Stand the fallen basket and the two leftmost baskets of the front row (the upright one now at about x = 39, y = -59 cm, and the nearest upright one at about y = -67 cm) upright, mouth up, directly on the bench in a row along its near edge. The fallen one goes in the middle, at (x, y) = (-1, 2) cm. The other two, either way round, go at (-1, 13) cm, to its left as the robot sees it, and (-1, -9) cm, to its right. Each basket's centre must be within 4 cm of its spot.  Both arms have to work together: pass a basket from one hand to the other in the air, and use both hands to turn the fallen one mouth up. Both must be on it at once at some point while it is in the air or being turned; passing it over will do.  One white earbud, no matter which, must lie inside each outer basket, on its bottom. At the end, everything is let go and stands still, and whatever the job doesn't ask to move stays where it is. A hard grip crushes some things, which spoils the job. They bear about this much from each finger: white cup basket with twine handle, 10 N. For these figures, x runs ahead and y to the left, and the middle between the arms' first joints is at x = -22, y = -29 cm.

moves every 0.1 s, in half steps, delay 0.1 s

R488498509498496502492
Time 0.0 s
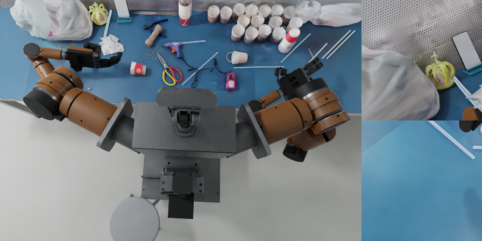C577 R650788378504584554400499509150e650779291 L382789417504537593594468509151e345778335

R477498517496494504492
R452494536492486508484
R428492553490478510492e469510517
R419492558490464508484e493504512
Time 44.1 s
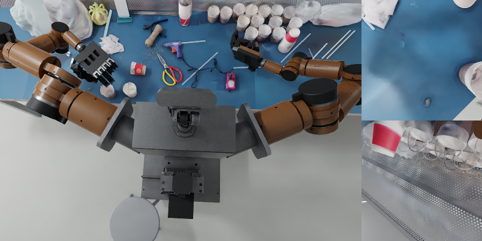C577 R598789428546508588581537454094e690730348 L398779362490598484599508490049e319720364

L524510551514478493505
L536516576520468489500e484594455
L543522602525456487500e490588452
L547522610527456487500
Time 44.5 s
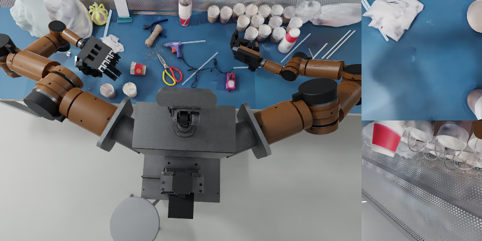C577 R598789428546508588581537454094e690730348 L404781375498600494600503508061e317732359

L537520602526456489500
L526518597524454491500e511582443
L500516582520452493500e515594423
L481508575518450491500
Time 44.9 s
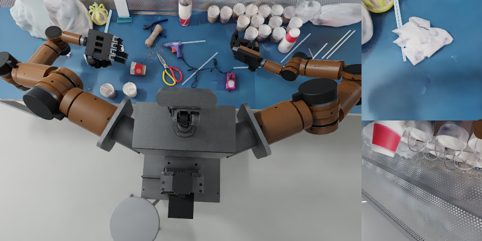C577 R598789428546508588581537454094e690730348 L411786397503599514591491541061e318747348

L455510556510450496500
L438508545506448496500e519564399
L419506534504446498500e529564393
L407500530504446498500
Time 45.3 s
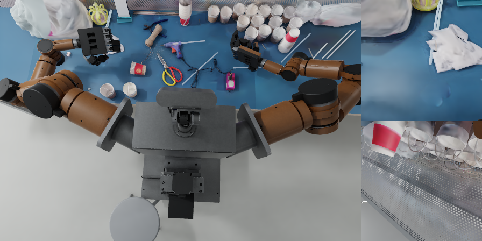C577 R598789428546508588581537454094e690730348 L400787409499597522568484572060e320760328

L395500519500448500500
L386500511496448500500
L380498507496448500500e528516417
L376498504496448500500e531514425
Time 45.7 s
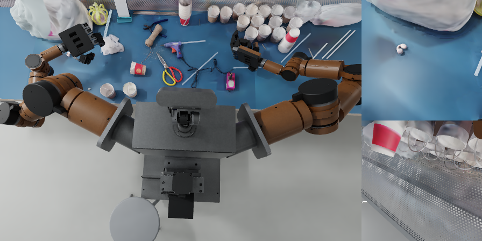C577 R598789428546508588581537454094e690730348 L377787414491598520534484593060e324764308

L374496506496446498500
L376498504494446498500
L390498503496454500500
L402496502496460502500
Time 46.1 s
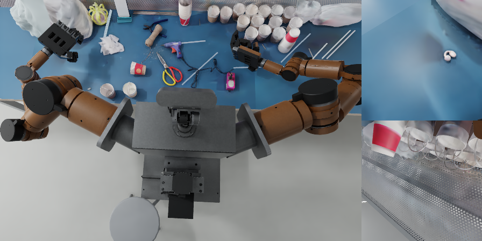C577 R598789428546508588581537454094e690730348 L351786415486598511495488599060e328765295

L434498503496472500500e487478475
L460498502498484500500e485478483
L484500499498494500500
L496500498
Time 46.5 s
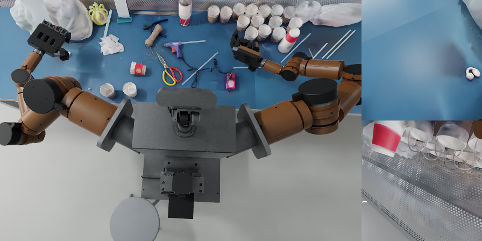C577 R598789428546508588581537454094e690730348 L338786416484599506477490597060e327761290

hold
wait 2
R504512508500500500495 L496510502
R509524516500500500495 L492520502
R515540529 L488540503502502500500
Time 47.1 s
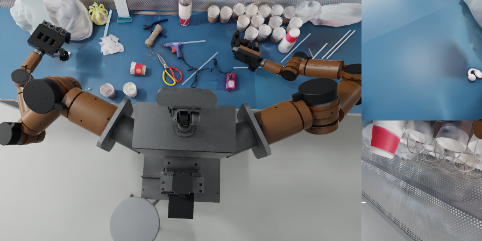C577 R598791429546509588580537454089e689731349 L337787416484598506477490597060e328762290

R522552541 L482558505
R524532547 L480564507500502498500e517520515
R524512549 L480564507e511516520
R522502541 L488546505500502498500
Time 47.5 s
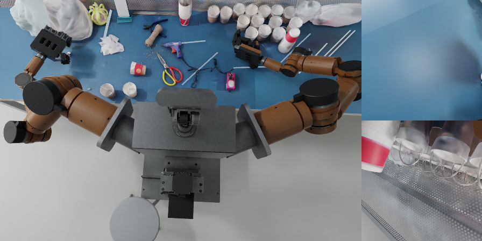C577 R603799437546509588580537454089e686731353 L333799417483598508479489597060e332767293

R515500531 L494528504
R509500518 L496512502
R502498506
hold
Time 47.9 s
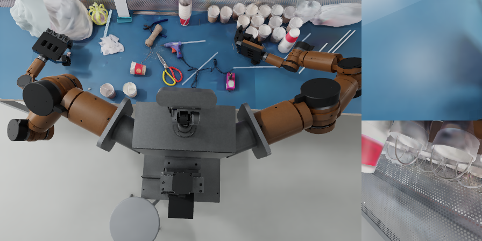C577 R606799443546509588581537454089e685730355 L332805417484598508480489597060e334769295

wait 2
R500500500500500500495 L496506502500498500495
R500500500500500500495 L494512506500496500495
R500500500500500500495 L492518508498494500495
R500500500500500500495 L490522510498492500495
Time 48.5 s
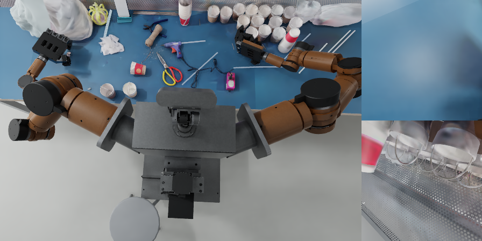C577 R606799443546508588581537454082e685730355 L331806418484598507477489597053e335770295

R500500500500500500495 L492520508500494498495
R500500500500500500495 L494518506500494498495
R500500500500500500495 L496514504500496500495
R500500500500500500495 L498510502500498500495
